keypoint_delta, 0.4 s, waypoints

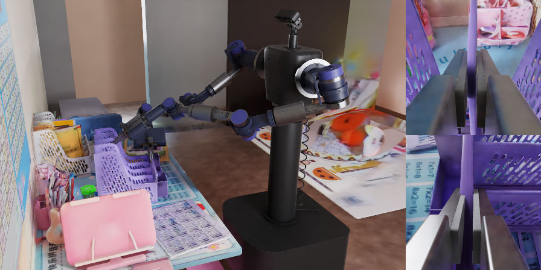R -245 756 1723, 16 60 -78, -98 -2 -22, 5. L -403 641 1652, -82 54 -22, -26 1 97, 5. Camera 881, 0 34 94, 100 0 0

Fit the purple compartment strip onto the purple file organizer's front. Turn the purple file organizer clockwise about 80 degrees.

R499514498497500499507500501 L500500500502501497500501506
